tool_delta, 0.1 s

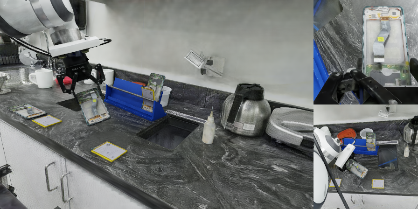R -210 224 633, 34 94 -11, -86 26 -44, 75. Camera 324, 2 34 94, 100 -7 0

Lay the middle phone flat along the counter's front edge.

R516530512502513476460
